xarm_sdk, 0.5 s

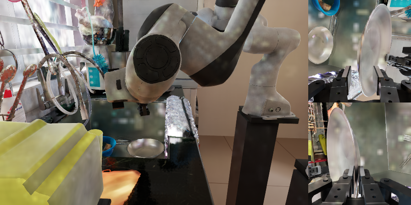R 543 -93 134, 15 85 -50, -9 -49 -87, 6. L 521 117 135, 21 -88 -42, 17 -39 91, 30. Camera 432 704 296, 7 -95 -29, -100 -7 0
right.set_servo_cartesian([542.7, -93.1, 133.6, -120.1, 0.3, -10.1])
right.set_gripper_position(58)
left.set_servo_cartesian([520.6, 117.4, 134.5, 114.7, 4.1, 15.6])
left.set_gripper_position(296)

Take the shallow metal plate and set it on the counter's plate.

right.set_servo_cartesian([542.7, -93.0, 133.7, -120.1, 0.3, -10.1])
right.set_gripper_position(2)
left.set_servo_cartesian([532.6, 101.7, 123.2, 114.4, 2.4, 15.0])
left.set_gripper_position(298)
